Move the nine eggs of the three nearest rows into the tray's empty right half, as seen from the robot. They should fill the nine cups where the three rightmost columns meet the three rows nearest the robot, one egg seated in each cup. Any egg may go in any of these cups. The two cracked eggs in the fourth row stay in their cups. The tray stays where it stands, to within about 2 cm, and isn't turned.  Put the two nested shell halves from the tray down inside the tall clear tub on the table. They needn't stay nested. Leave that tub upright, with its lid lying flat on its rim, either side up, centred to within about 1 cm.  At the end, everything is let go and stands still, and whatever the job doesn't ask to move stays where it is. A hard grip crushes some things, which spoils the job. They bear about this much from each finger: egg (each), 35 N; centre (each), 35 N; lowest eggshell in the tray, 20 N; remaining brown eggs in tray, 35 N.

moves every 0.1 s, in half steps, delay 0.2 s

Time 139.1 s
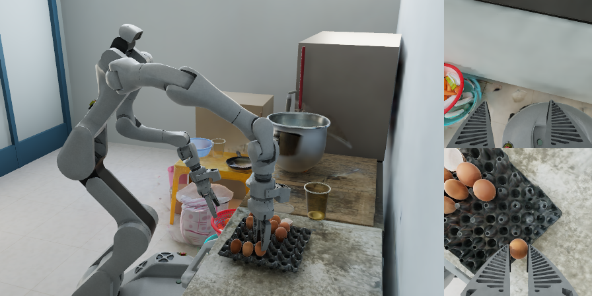C519 R535701570500600499539499408035e467574580 L495757734540591493492496400119e388646759 E500530

R496510502
R500508502
R500508502
R498506504
R498506504502500500514
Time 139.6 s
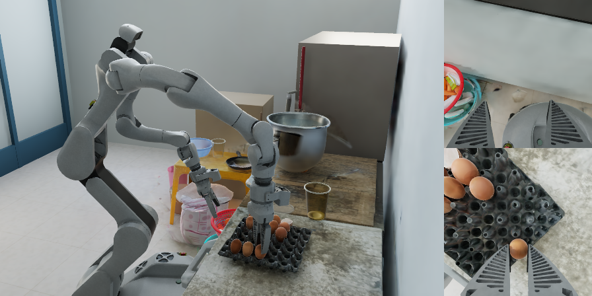C519 R535703570500600499539499408035e467576581 L495757734540591493492496400119e388646759 E500530

R498504504502500500512
R496504502500500502507
R496502500
R494504498
R494502498
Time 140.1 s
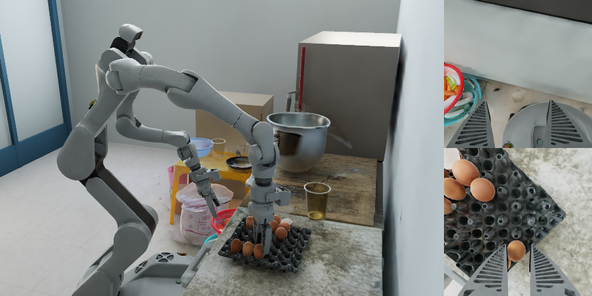C519 R535704571500600500539500408045e468576581 L495757734540591493492496400119e388646759 E500530

R494502498
R496502498
R498492498
R498480498
R502458498
R504440496
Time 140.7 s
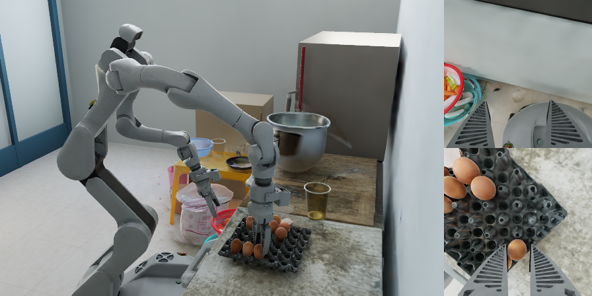C519 R534703571499600500539500408045e468576581 L495757734540591493492496400119e388646759 E500530

R506456496
R506480496
R502496496
R500498496
hold
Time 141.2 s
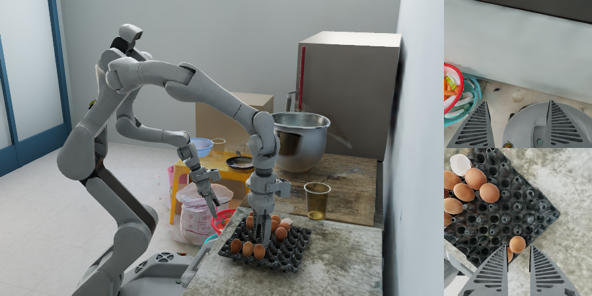C519 R535696571499600500539500408045e467570580 L495757734540591493492496400119e388646759 E500530

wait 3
R503500508500500498500e498498498
R510502533502500496500e502494502
R521504573506500496500e511492509
R527504602506498494500e517488517
R523504623504498494500e519484521
R509500634e522484523
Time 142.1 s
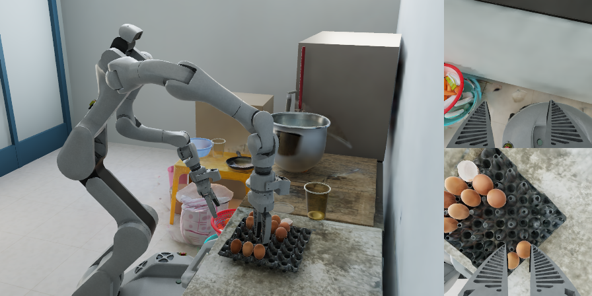C519 R536696579502600501538500408045e467569581 L495757734540591493492496400119e388646759 E500530

R495498633e522482525
R477496624500498502500e520482525
R470492610498498504500e518484523
R464492591498496504500e515486521
R467494566498496504500e511488515
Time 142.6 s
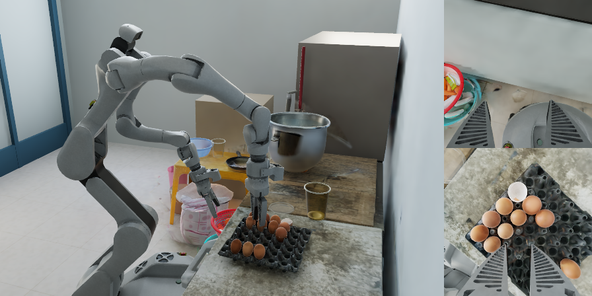C519 R534697609503600501538500408045e472565586 L495757734540591493492496400119e388646759 E500530

R481494543e509492511
R498494524e505496508
R505496512
R505498508
R505498508
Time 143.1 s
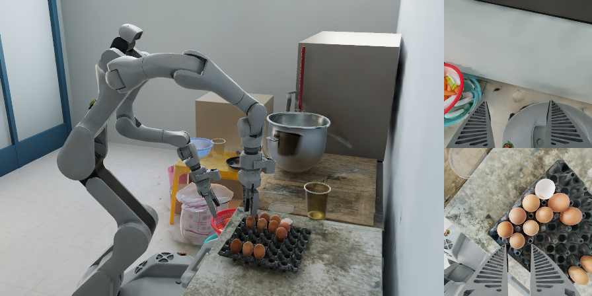C519 R528696619500600500540500408045e474563588 L495757734540591493492496400119e388646759 E500530

R505500508
R505500508
R504500506
R502500504
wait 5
R500512502
R502524502
R500530502
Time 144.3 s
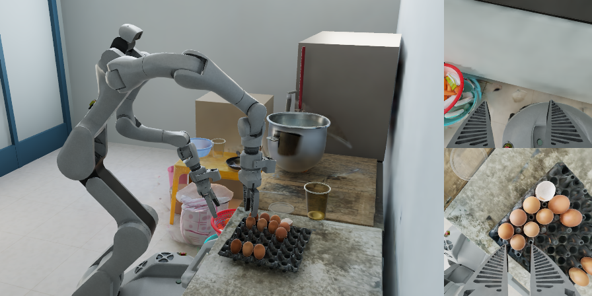C519 R529696620501600500540500408045e474563589 L495757734540591493492496400119e388646759 E500530

R498522500
R498522500
R500528498
R498520498
R498512498
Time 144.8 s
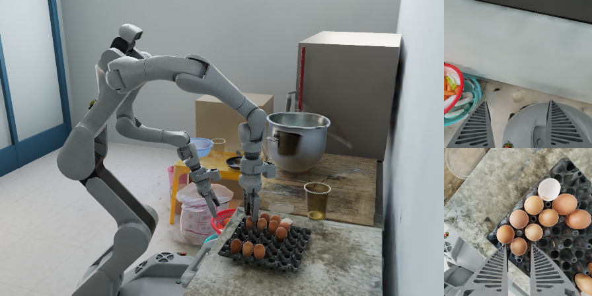C519 R529702621500600500539500408045e475566590 L495757734540591493492496400119e388646759 E500530

R500508498
R500506498498500502495
R500504498498500502495
R496502500500500500494
R494502498500500500494
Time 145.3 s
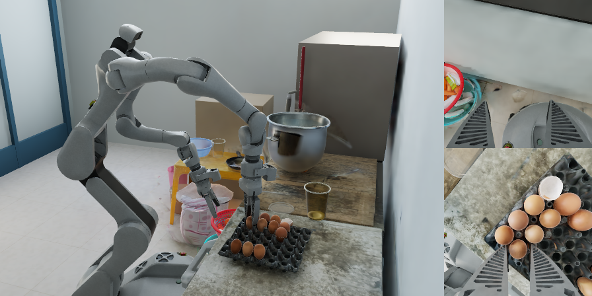C519 R530704621500600500539500408042e475568591 L495757734540591493492496400119e388646759 E500530

R498500498500500500494
R500500498500500500494
R498500498500500500495
hold
hold
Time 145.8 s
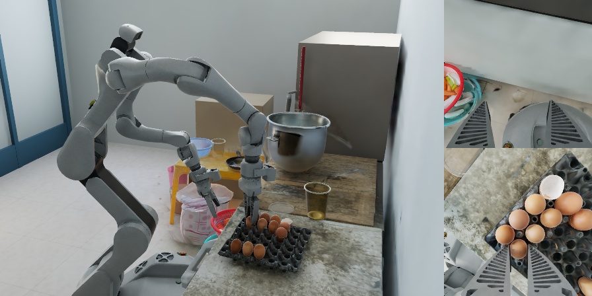C519 R529704621500600500539500408033e475568590 L495757734540591493492496400119e388646759 E500530

hold
R500500498500500500507
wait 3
R500488498
R500476498
R500438498
R500406498
R504434498
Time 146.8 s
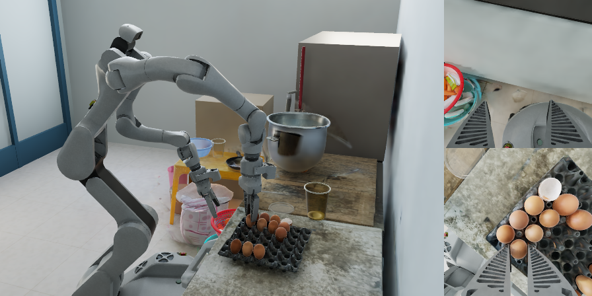C519 R529700621500600501540500408033e475566590 L495757734540591493492496400119e388646759 E500530

R504474498
R498496500
hold
hold
hold
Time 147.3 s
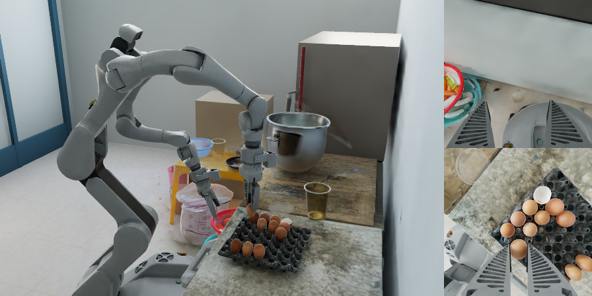C519 R529690621501600500540500408033e473560588 L495757734540591493492496400119e388646759 E500530

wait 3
R496500478e493498492
R487498425498500500500e469496464
R469500372e441494436
R448502357e423496423
R440504382e421500431
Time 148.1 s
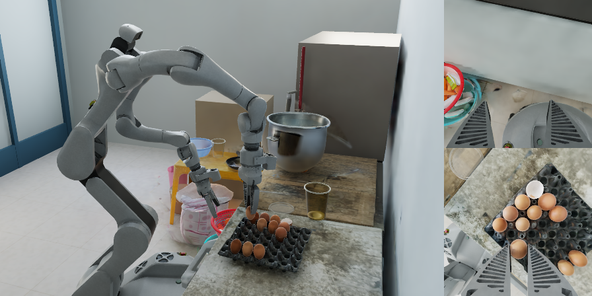C519 R528690615500600500540499408033e471559586 L494757734540591493492496400119e388646758 E500530

R455504429e443502454
R482500475e473502480
R498500496
hold
hold
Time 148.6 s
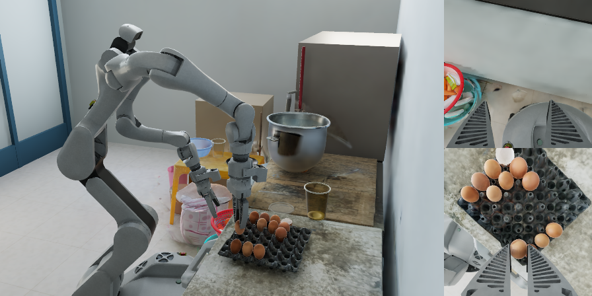C519 R517691590500600499539499408033e457560573 L495757734540591493492496400119e388646759 E500530

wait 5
R502512500
R502524500
R498522500
R498522500
R500528500
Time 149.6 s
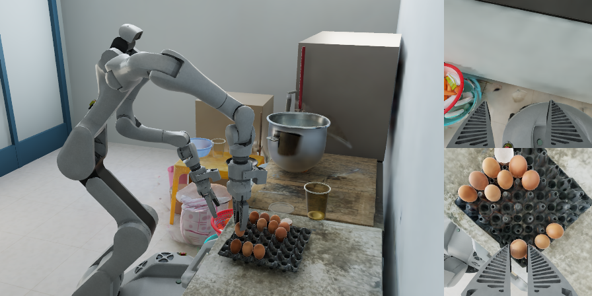C519 R517694590500600500539499408033e457561573 L495757734540591493492496400119e388646759 E500530

R500522500
R500522500
R504526500
R502520500
R500518500
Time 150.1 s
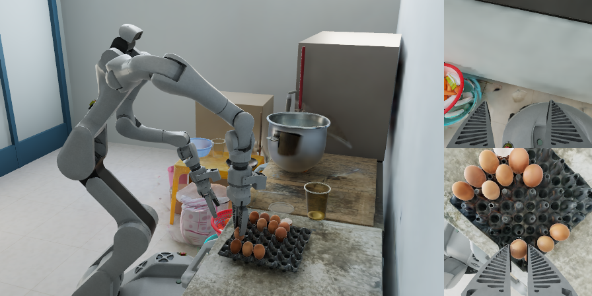C519 R517699590500600500539500408032e458563573 L495757734540591493492496400119e388646759 E500530

R502520500
R502516498
R500510500
R500508502
R502508502
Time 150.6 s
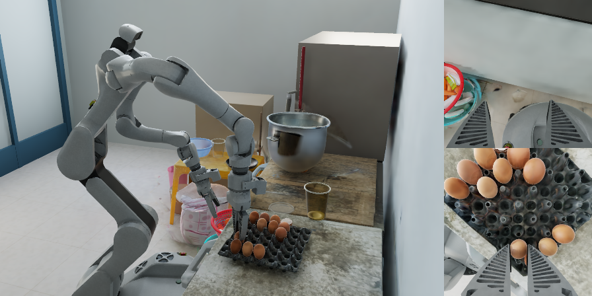C519 R517703590500600500539500408032e459566574 L495757734540591493492496400119e388646759 E500530

R502506500
R502504500502500500515
R500502502502500500515
R500502500500500500509
hold
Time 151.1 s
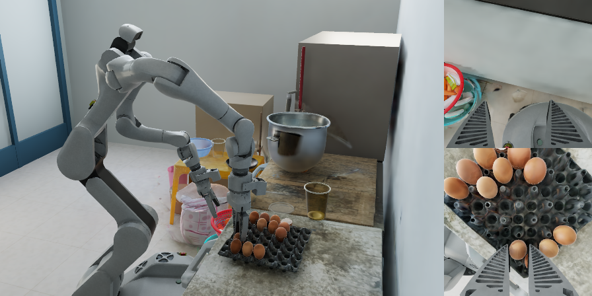C519 R517704590500600500540500408041e459566574 L495757734540591493492496400119e388646759 E500530

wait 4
R500490500
R500480500
R500458500
R498442498
R498460496
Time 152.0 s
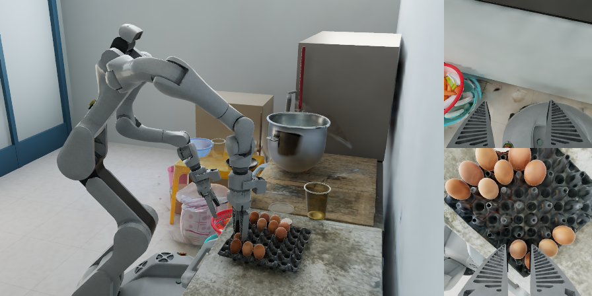C519 R517702590500600500540500408045e459565574 L495757734540591493492496400119e388646759 E500530

R498484496
R494498496
R492500497
R492500497
R492500497
R496498500
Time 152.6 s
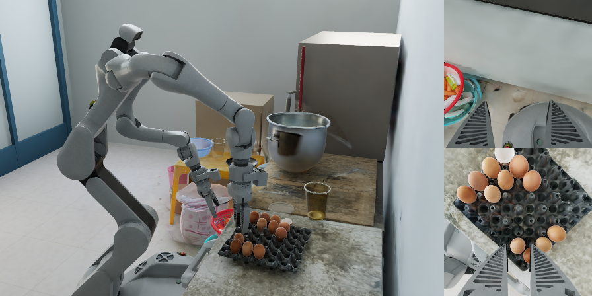C519 R518695590501600500540500408045e457562573 L495757734540591493492496400119e388646759 E500530

R496500500
hold
hold
hold
hold
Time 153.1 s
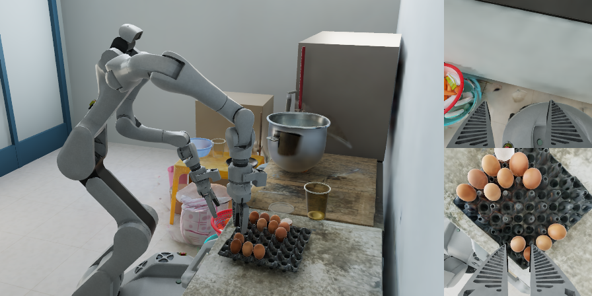C519 R517695590500600500540500408045e458562574 L495757734540591493492496400119e388646759 E500530

R514498505e517500511
R550496525496502500500e551502539
R589498564494500500500e587514574
R602504613e601528601
R582516639500496502500e589536604
R548518611502496502500e557530576
R516514551e524516534
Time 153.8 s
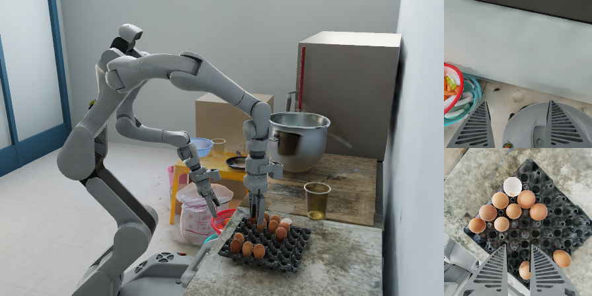C519 R535694606501600499538499408045e471564586 L495757734540591493492496400119e388646759 E500530

R503508514
R500504504
R500502504
R500502504
R500502504
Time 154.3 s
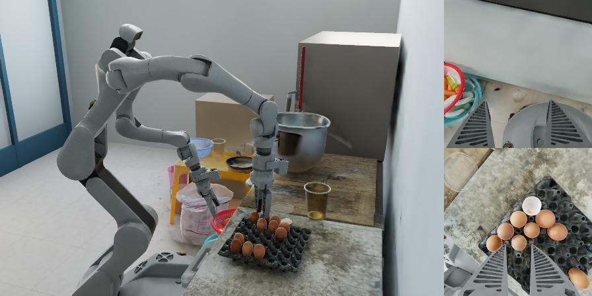C519 R539696617500600500540500408045e478567595 L494757735541591493493496400119e388646758 E500530

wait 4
R500512498
R500524496
R502530496
R502522496
R502522498
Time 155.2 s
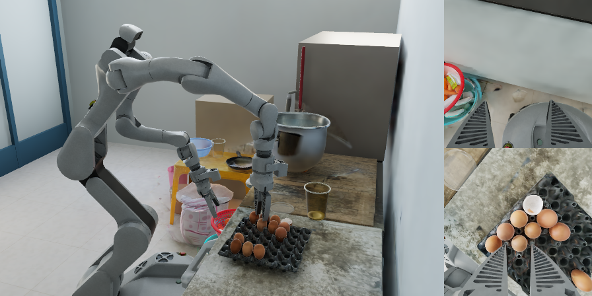C519 R539698617500600500540500408045e479569595 L494757735541591493493496400119e388646758 E500530

R504526498
R502520498
R500512498
R502508498
R502506496500498500495
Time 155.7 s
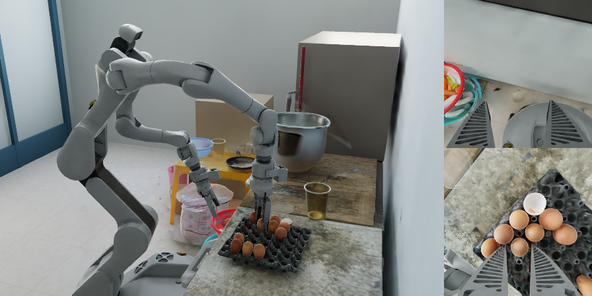C519 R539703617500600500540500408045e479572596 L494757735541591493493496400119e388646758 E500530

R504504496500498500495
R502502496500500498494
R500502496500500498494
R502500498500500500494
R504498498500500500494
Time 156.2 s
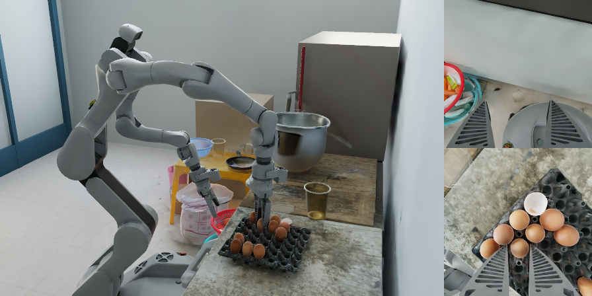C519 R539704617500600500540500409038e479573596 L494757735541591493493496400119e388646758 E500530

R500500494500500500495
R498502494
R498502496
R498502496
R498502496
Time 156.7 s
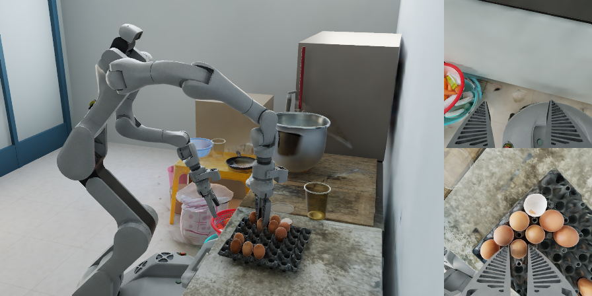C519 R539704617500600501540501408032e479572596 L494757735541591493493496400119e388646758 E500530

R498502496
R498502496
R498500496
R498488496
R498478496
R502438498
R502402500
R506430500
R508472499
R502494502
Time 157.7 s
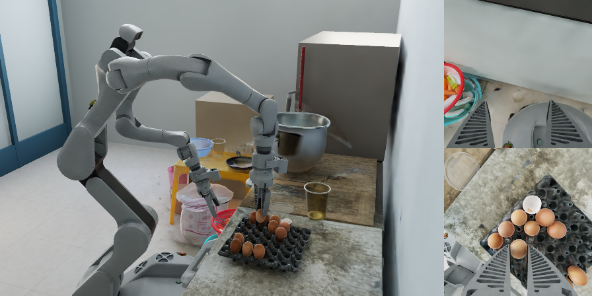C519 R539692616499600500540500409032e478566594 L494757735541591493493496400119e388646758 E500530

R500496502
R500496504
R500496504
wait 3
R499498480e493498490
R489498427498502498500e476492463
R472502370e452486437
R453504355e437486424
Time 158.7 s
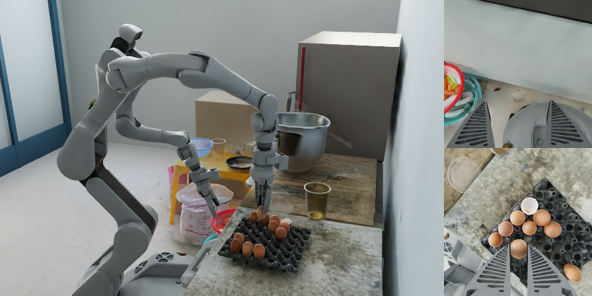C519 R538690613500600500540500408032e476563592 L494757735541591493493496400119e388646758 E500530

R446504379e436490432
R459504428504500500500e453496455
R484500473e481500481
R500500494
hold
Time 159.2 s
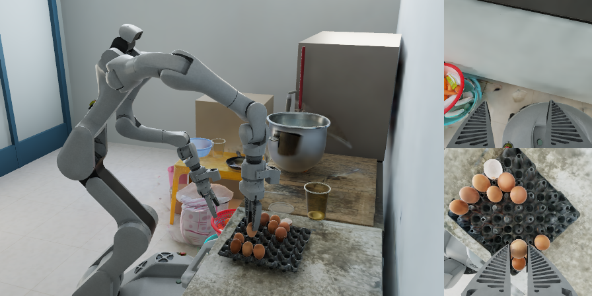C519 R528691586500600500540500408032e464561578 L494757734541591493493496400119e388646758 E500530

hold
hold
hold
R500502496
hold
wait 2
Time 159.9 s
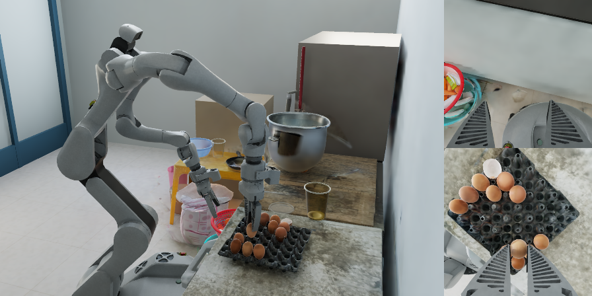C519 R528691585500600500540500408032e463561577 L494757734541591493493496400119e388646758 E500530

R500512500
R502524502
R500522504
R500524504
R502528506
R500520506
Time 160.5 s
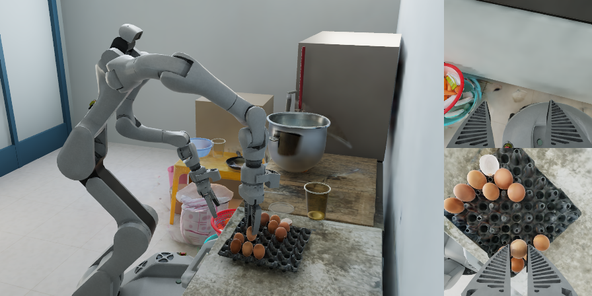C519 R528695585500600500540500408032e464563578 L494757734541591493493496400119e388646758 E500530

R500520506
R503526508
R501520508
R501518508
R502520506
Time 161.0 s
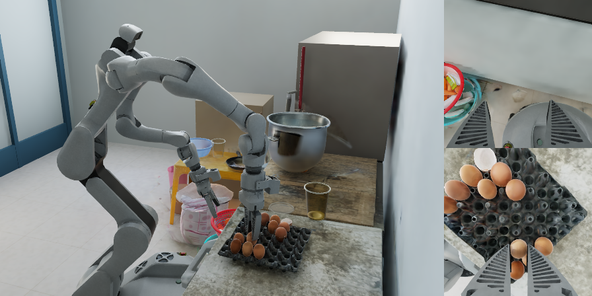C519 R528700585500600500540500408032e465566578 L494757734541591493493496400119e388646758 E500530

R500514506
R500508506
R502508506
R500508506
R498506504
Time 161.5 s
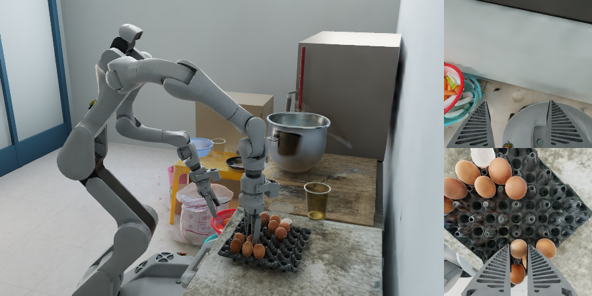C519 R528703585500600500540500408032e465568579 L494757734541591493493496400119e388646758 E500530

R498506504500500500515
R498504504500500500515
R498504506500500500509
R500502506
R500500504
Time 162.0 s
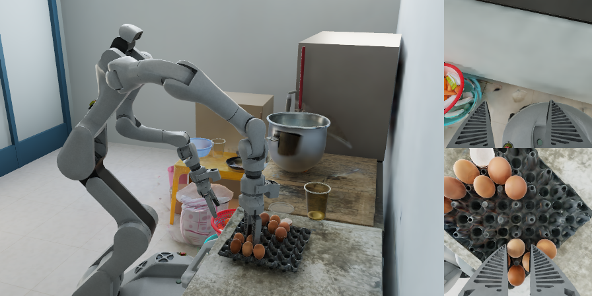C519 R528704585500600500540500408045e466569579 L494757734541591493493496400119e388646758 E500530

hold
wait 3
R500490500
R500480500
R500458498
R500442496
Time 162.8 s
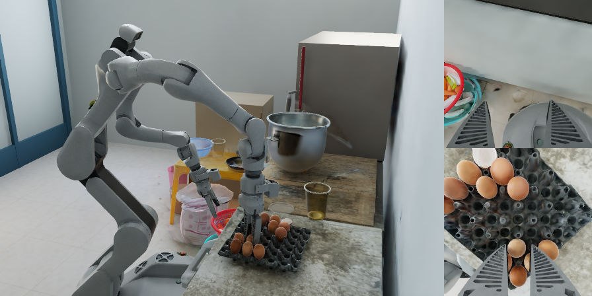C519 R528703586500600500540500408045e465568579 L494757734541591493492496400119e388646758 E500530

R500460494
R500486494
R494498494
R493500492
R493500492
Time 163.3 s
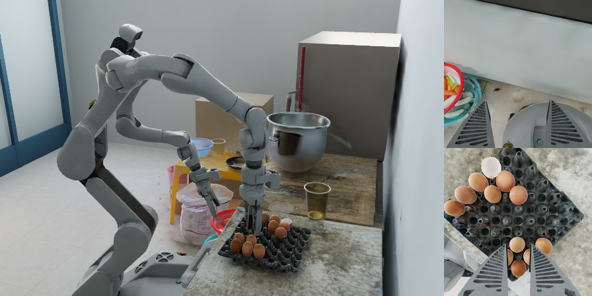C519 R529695587501600500540500408045e464563578 L494757734541591493493496400119e388646758 E500530

R495500492
R498498496
R500500496
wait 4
R510500503e511504509
R537498518496502502500e536510534
R567498548e565522566
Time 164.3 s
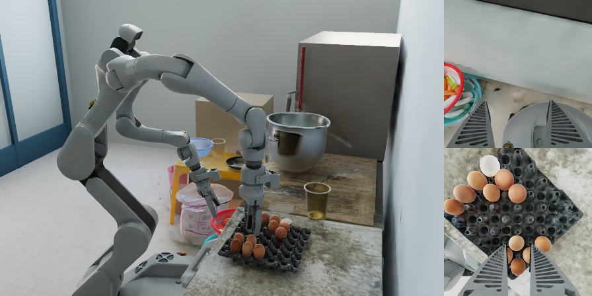C519 R529695586501600500540500408045e465564580 L494757734541591493493496400119e388646758 E500530

R586502590e576534591
R583508623e571544601
R563514632502496500500e557544592
R531516600504496502500e532532562
R509510547e512516527
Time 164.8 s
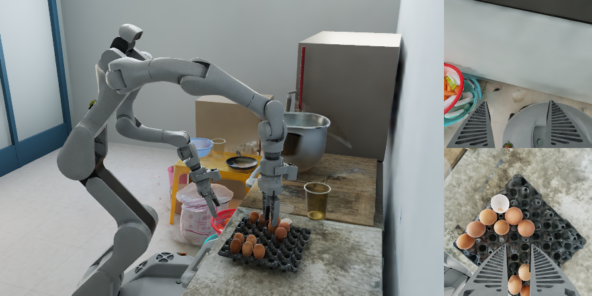C519 R546694603500600498538498408045e478570595 L495757734541591493492496400119e388646759 E500530

R501506518
R499504510
R499502508
R499502508
R499502508
